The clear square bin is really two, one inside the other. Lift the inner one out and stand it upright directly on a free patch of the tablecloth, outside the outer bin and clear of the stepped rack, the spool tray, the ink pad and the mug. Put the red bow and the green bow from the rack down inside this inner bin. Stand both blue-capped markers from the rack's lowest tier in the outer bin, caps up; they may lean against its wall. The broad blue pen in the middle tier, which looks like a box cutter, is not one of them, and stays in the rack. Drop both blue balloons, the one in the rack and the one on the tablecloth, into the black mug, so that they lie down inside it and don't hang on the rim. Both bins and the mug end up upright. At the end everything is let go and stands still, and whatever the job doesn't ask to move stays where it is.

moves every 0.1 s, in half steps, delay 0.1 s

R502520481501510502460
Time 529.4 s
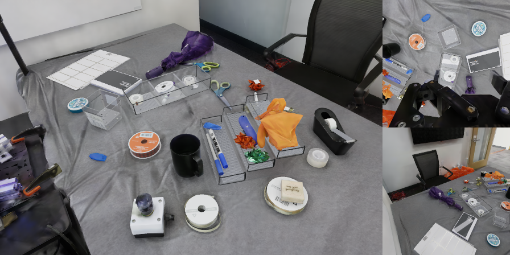C541 R414544445507600495437509577087e328468359

R504538464501518502460
R508558445502528504460
R509568433504534503469
R508570427505538502479
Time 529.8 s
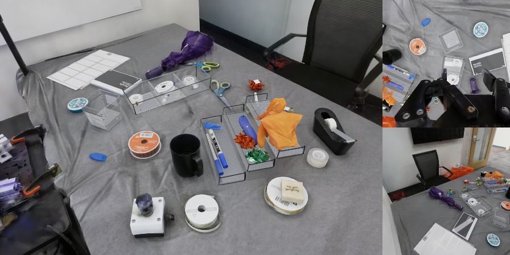C541 R415552440504600493445508583056e328468359

R502548443505528502488
R498546443505528502500
R500546442507532501500
R501556435507536501500
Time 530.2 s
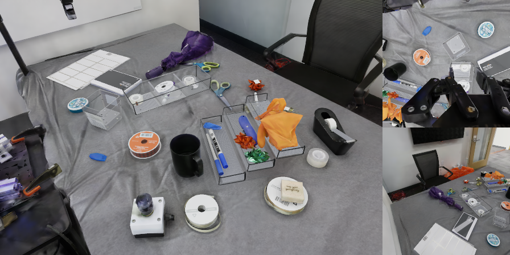C541 R416561432501600493457506590044e327468358

R500544446506528499500
R498546443504530500500
R500550442504532500500
R501556435505536502500
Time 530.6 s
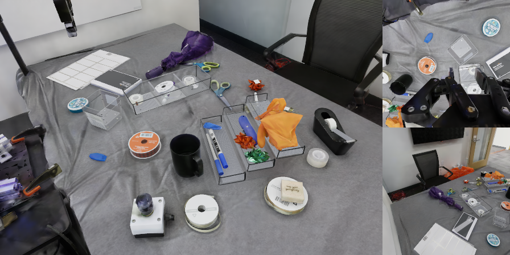C541 R417569424499600494470505595044e326469358

R500544446504528500500
R501546444504530500500
R501548444504532500500
R503556436507536501500
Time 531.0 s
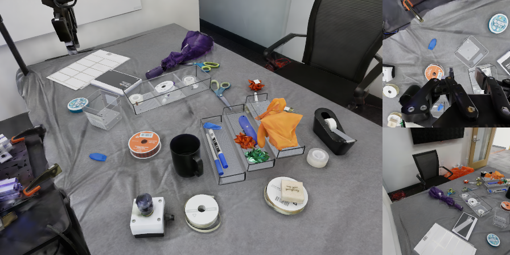C541 R418577415497600495484504599044e326469358

R501542448504528500500
R501546445504530500500
R503550445504532500500
R505560439505536502500
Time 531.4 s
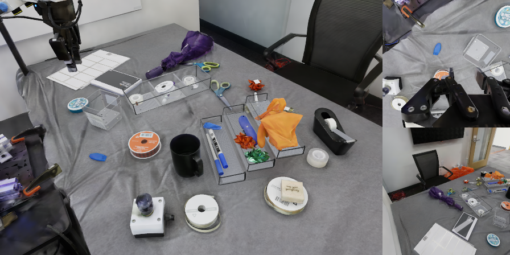C541 R419585407496600497498503600044e326468358

R504548451504528503500
R504554451504528503500
R507560452504530503500
R507570447504534503500
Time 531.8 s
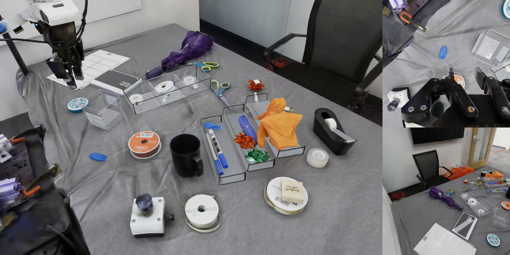C541 R419593399494600499512501599044e328468359

R506558454504528503500
R504564460502524504500
R505572466502522504500
R505582466502524504500
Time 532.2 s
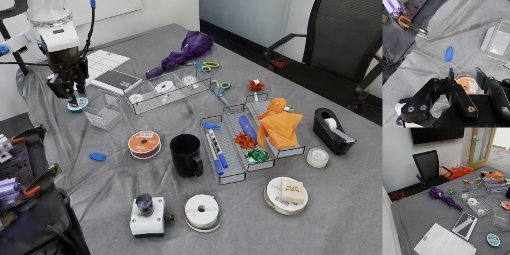C541 R420603393493600501523501597044e334467361

R503570471502520504500
R503576476501516502500
R504582482501512502500
R502592486501510502500
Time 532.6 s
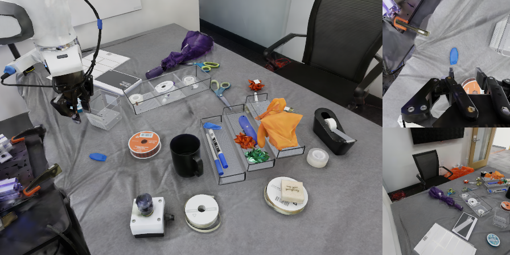C541 R420614389492600502530500595044e345467364

R501576488501508502500
R500580491
R502578495
R503578496
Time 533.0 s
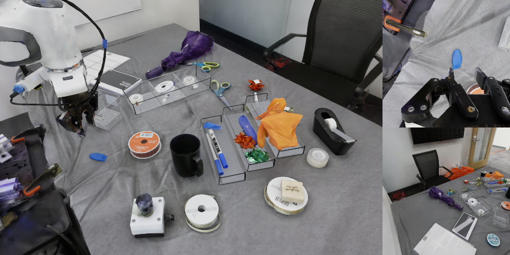C541 R420626388492600503534500594044e357469368

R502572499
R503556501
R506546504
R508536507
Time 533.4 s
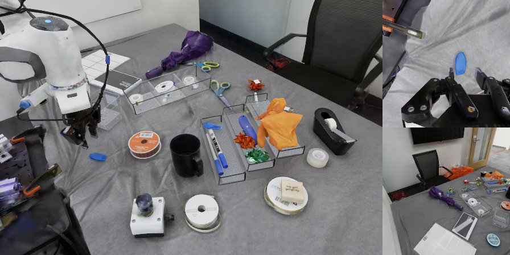C541 R419635387492600503534500594044e367472372

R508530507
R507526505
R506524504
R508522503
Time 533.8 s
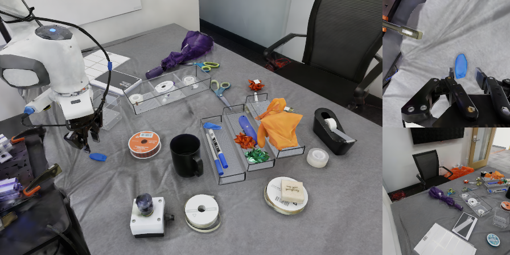C541 R419639388492600502534500594044e373475374

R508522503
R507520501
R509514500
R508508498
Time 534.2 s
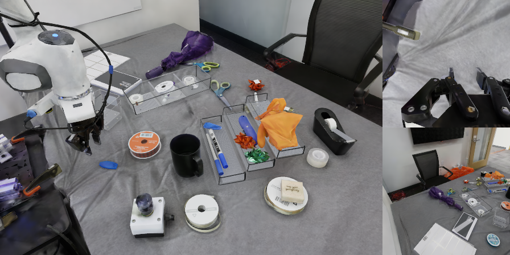C541 R419642388492600502534501594044e376476375

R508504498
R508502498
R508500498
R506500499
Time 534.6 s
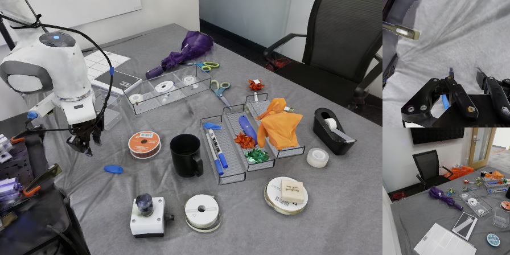C541 R419643388492600502534501594044e377477376

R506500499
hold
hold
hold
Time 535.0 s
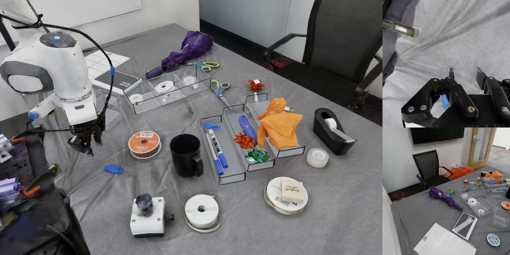C541 R420643388492600503534500594044e377477375

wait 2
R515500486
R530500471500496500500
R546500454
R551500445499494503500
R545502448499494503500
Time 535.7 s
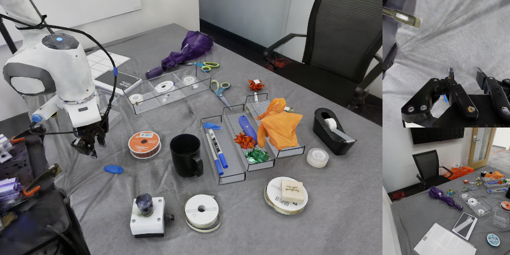C541 R425642384494600504532499595044e379478374

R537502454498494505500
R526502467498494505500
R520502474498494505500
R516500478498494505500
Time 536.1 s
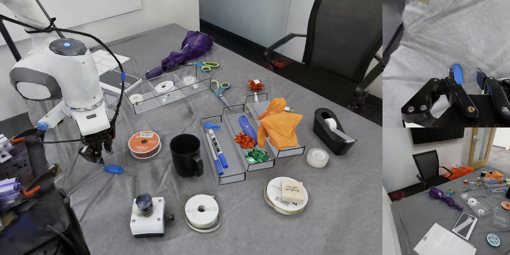C541 R431643378493600504531499595044e381479372

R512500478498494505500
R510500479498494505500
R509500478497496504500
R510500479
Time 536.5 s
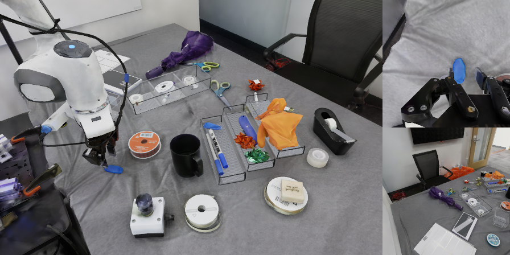C541 R434643376493600504529499596044e382479371

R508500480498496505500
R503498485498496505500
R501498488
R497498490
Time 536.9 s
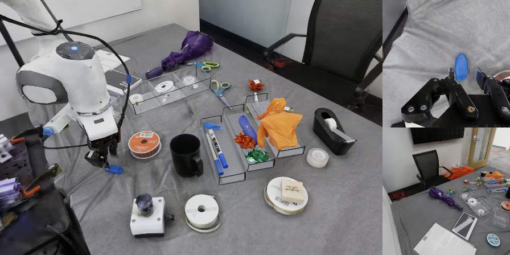C541 R435643375493600504529499596044e383480370

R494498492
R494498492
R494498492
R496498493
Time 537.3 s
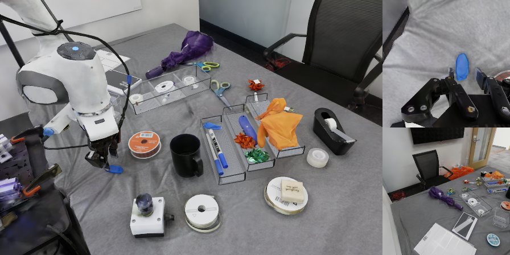C541 R435643374492600503528499596044e383480370

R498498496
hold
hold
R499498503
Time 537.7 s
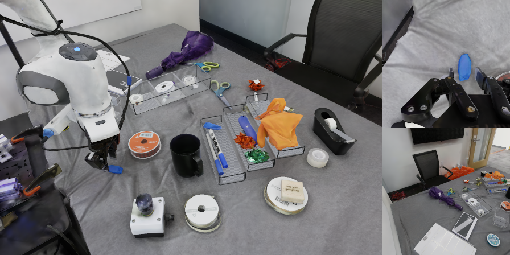C541 R435643373491600503527500596044e383480370

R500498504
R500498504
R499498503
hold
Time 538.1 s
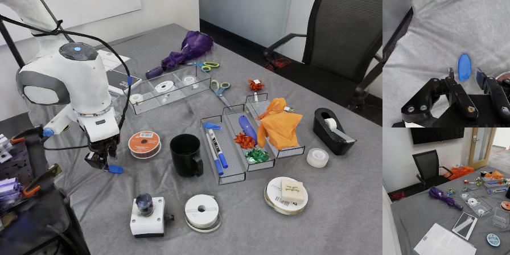C541 R435643374491600503528500596044e383480370

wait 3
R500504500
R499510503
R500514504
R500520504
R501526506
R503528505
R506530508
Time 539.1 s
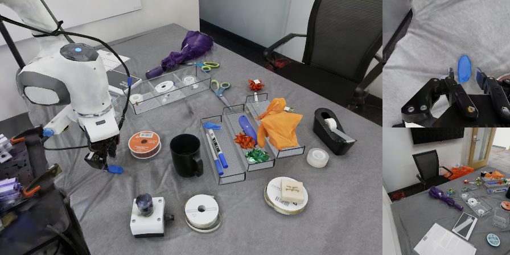C541 R434644374490599502528501596044e384480370

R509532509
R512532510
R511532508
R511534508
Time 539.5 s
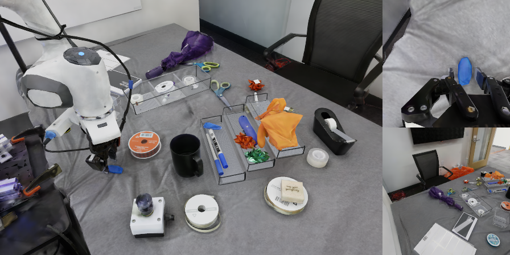C541 R434647374489599502527501596044e387482371

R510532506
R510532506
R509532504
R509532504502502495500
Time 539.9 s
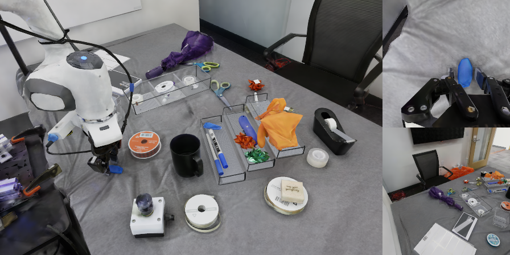C541 R434649375489599501527501596044e389484372

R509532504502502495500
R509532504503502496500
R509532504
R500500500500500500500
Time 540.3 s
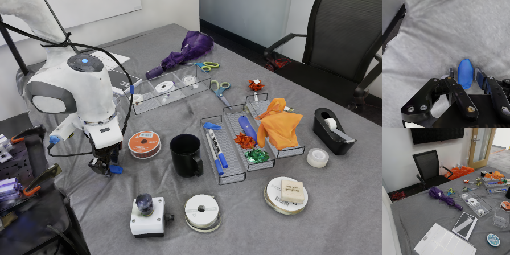C541 R434650375490599501527501596044e390485372

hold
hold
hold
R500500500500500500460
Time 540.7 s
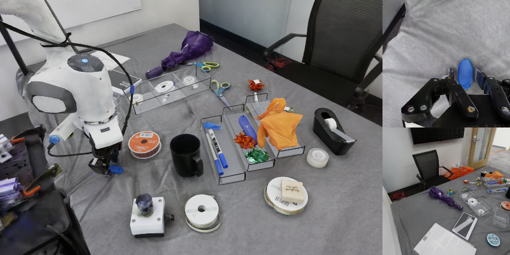C541 R434650375490599501526502596044e390485372

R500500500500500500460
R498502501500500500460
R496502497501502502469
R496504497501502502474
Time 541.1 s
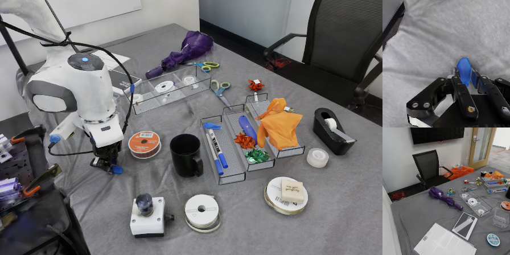C541 R434650375490599501526502597025e390484372

R496504497501502502474
R496504497501502502475
R496504497
R496504497
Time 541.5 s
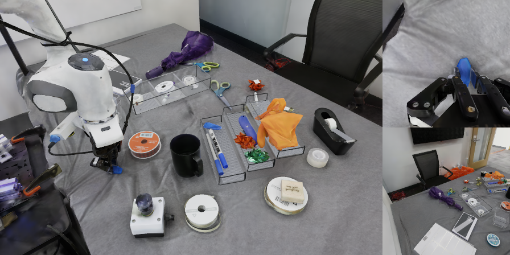C541 R434650375490599501527502596024e390484372

R496504497
R496504497
R496504497
R496504497
R496504497
R496504497
R496504497
R496504497
R496504497
R496504497
R496480497
R496456497
R501412497
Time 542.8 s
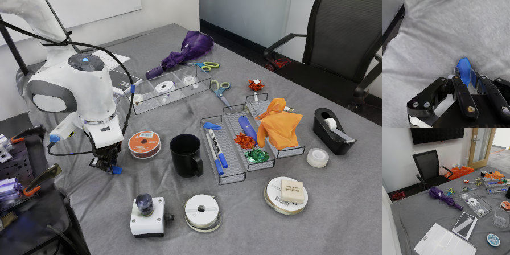C541 R434650374488599501528502596024e387483372

R507374501501500497490
R512344505500504496490
R511330508501508493490
R526338507501512493490
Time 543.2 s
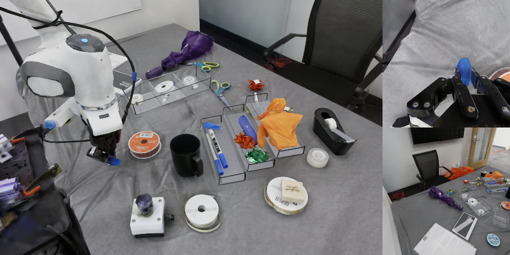C541 R437633374488599502530502595024e376476369

R545352504501514493490
R566396502499514494490
R585434500497512495490
R596468499496510497490
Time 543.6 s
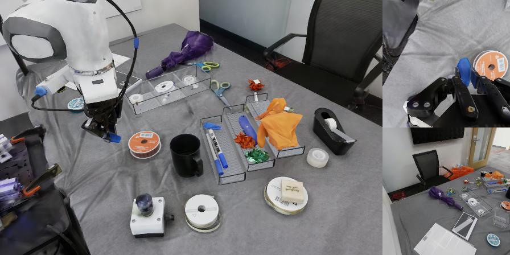C541 R445614375491599505538499593024e364471366

R602492498495508498490
R609508498496508500490
R612516499496508500490
R614520500498508501490
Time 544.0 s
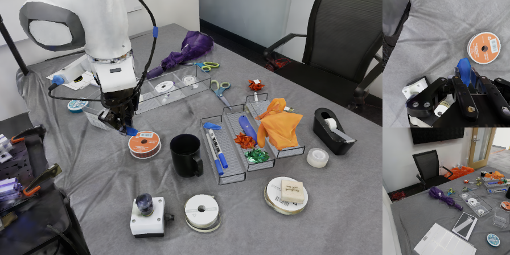C541 R457611374492600504542500591024e369473367

R617520501498510501490
R617518501500510500490
R614520503500510500490
R605522503500508500490
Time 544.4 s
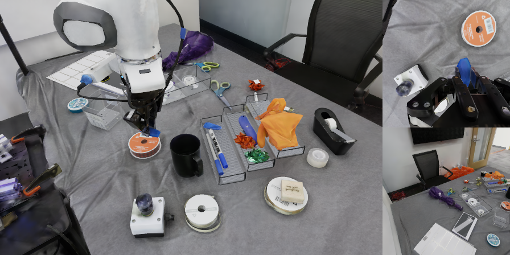C541 R472612374493600504546500589024e379478369

R592524505500508500490
R579524505500506500490
R565522505
R553524507
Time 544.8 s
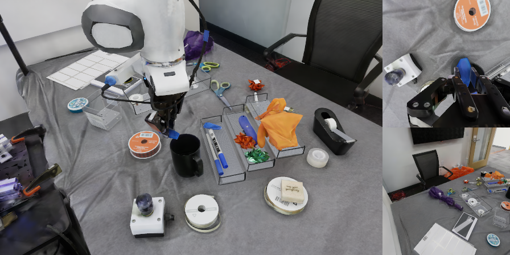C541 R482614373493600505549500587024e387482371

R544526507500504500490
R535526507
R530526507
R529526508
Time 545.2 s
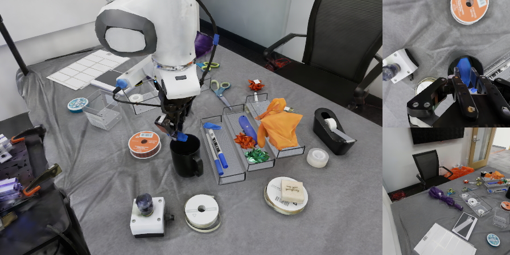C541 R486616373493600504550500587024e391485371

R529526508
R527524509
R522520509
R518516509
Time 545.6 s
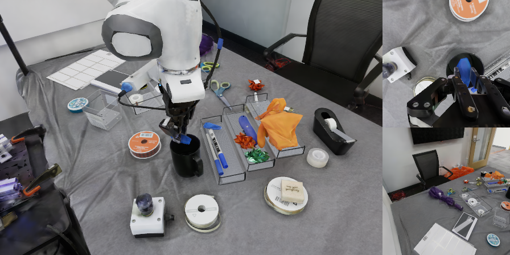C541 R488618373492600504550500587024e393487372

R515512508
R513510509
R513508507
R510506506
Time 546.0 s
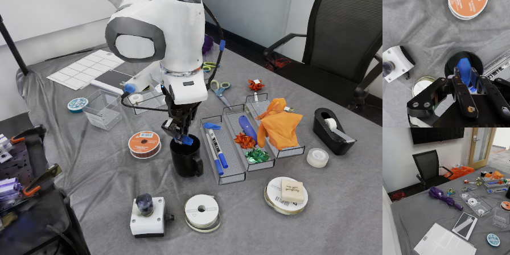C541 R489619374492600504550500587024e394488372

R506504504
hold
hold
hold
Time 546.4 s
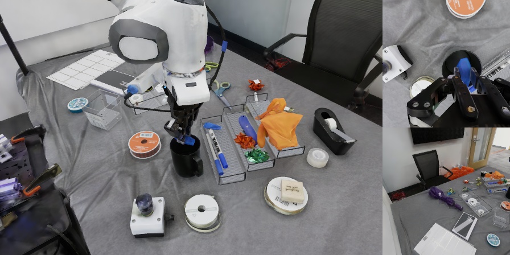C541 R490620374492600505550500587024e395489372

hold
R499508498
R499514498
R498520496
R499518498
R502518499
R502520499
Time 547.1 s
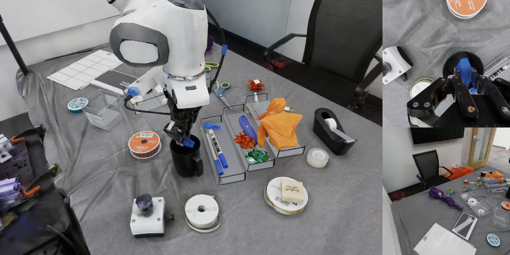C541 R489622374492600505550500586024e396490372

R504520498
R504520498
R504516498500500496514
R504510500500500496511
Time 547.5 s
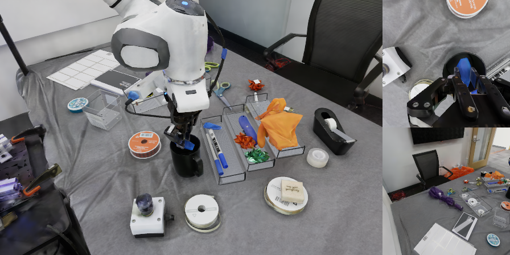C541 R490625374492600505551500586024e397491372

R502506499499500498511
R502502499
hold
hold
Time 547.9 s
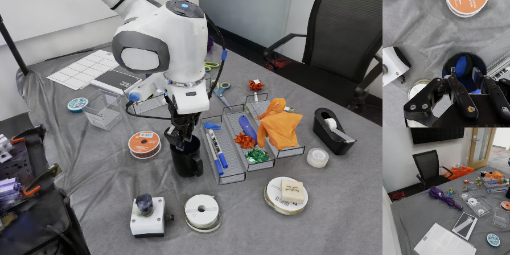C541 R490625374492600505551500586036e397491372

hold
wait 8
R495476503
R490450507
R472438525497498499500
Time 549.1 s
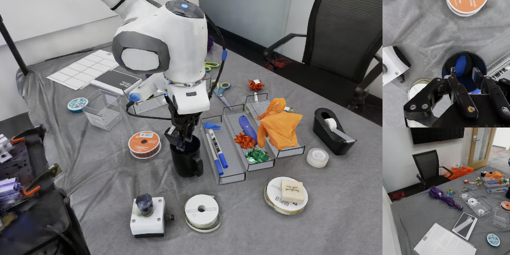C541 R490625374493600505551500586036e397490372

R450428543
R429430554495498503500
R409446560493498504500
R401460561493498504500
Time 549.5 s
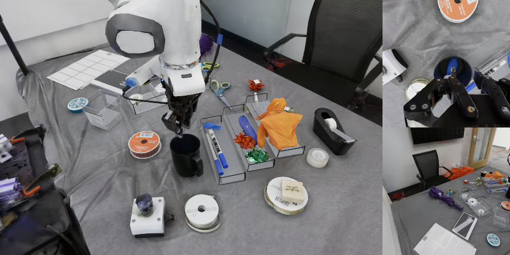C541 R487617382495600503550500586036e391486374

R397474559493498504500
R421480538
R424484536
R426486540496500500500
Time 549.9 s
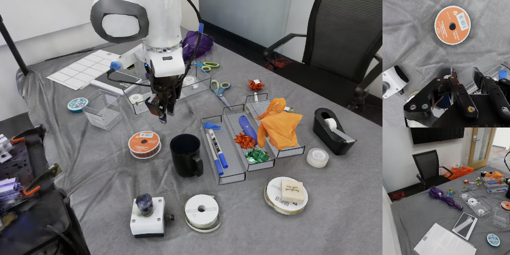C541 R476616392493600501550503587036e385482376

R422488549495498498500
R435488540
R430486544
R427486546496498497500
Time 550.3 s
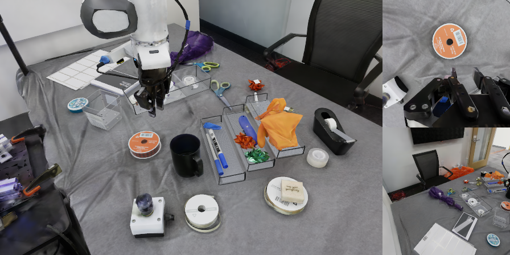C541 R468616400493600499549504587036e380479378

R421486551
R435486540
R434486542496498497500
R432486543
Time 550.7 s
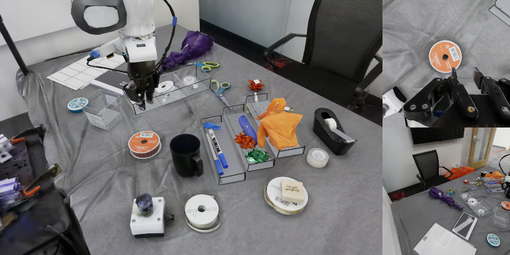C541 R460616408493600498549505587036e376477379

R425486551495498498500
R437486539
R436486542
R434486542496500497500
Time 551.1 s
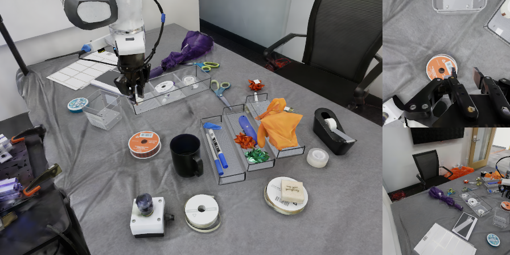C541 R451616417493600496548507587036e373476381

R429488550495498498500
R440486537
R438486541
R436486542496498497500
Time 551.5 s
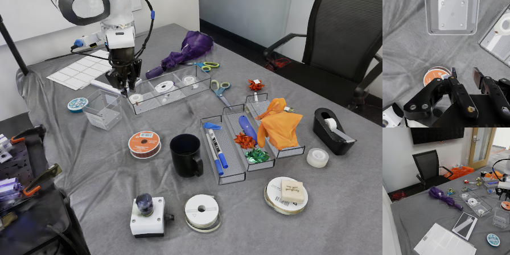C541 R443617425493600494548509588036e370475383

R428488548495498498500
R442488536
R440490537
R445492533496500497500
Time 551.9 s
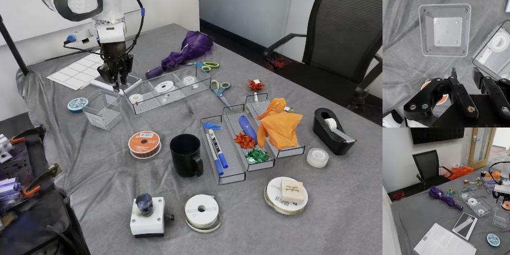C541 R435617434493599492547510588036e368475384

R446494530
R449494528496498497500
R459492521
R468498512
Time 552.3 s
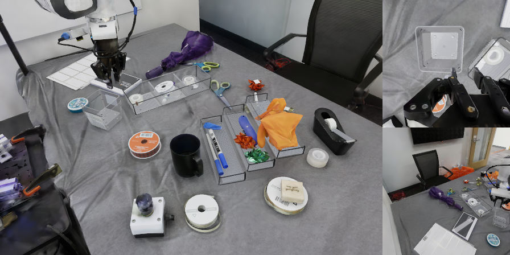C541 R428618440494599491547511588036e366475386

R475502504496500497500
R479504499
R482506500
R483508502
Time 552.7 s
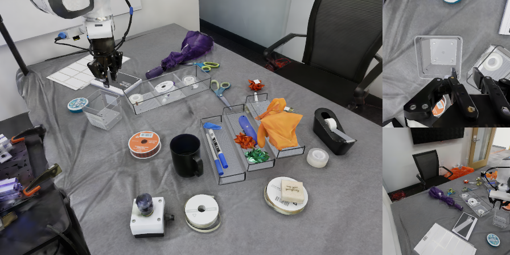C541 R425619442494599490547511587035e366475387

R484512504
R484514504
R487510502
R490506498
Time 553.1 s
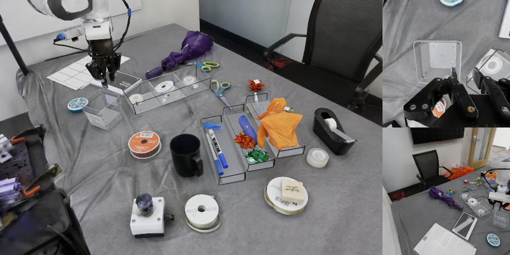C541 R423620443494599490548511587035e366475387

R494502496
R497500495
R497500495
R497500495
